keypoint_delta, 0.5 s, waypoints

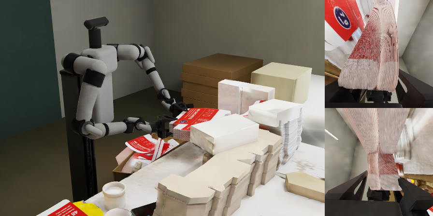R 70 746 1790, 98 -5 17, 5 100 3, 60. L 131 741 1900, 51 0 -86, -5 -100 -3, 61. Camera 881, 0 34 94, 100 0 0

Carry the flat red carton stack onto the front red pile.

R588499603500535501498455499 L591494600501537501499456499
